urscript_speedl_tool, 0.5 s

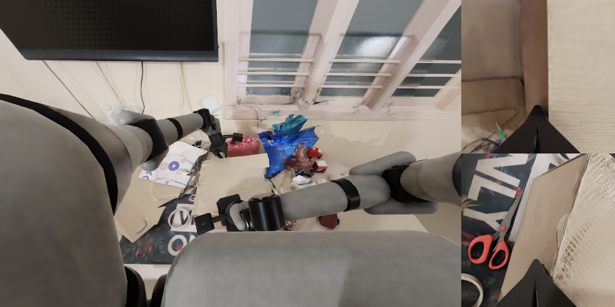R -13 526 215, -32 92 23, -31 -33 89, 0. L -20 543 486, 31 90 -29, -6 -29 -96, 0. Base. Camera 676, 1 72 70, 100 -1 0

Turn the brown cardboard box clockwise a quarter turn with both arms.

speedl(in_tool([-0.014, 0.024, 0.030, -0.02, -0.02, 0.01]), a=5) # right
rq_move(255) # right
speedl(in_tool([-0.006, -0.036, 0.000, 0.02, 0.01, 0.02]), a=5) # left
rq_move(255) # left
set_base([0.000, 0.000, 0.000])
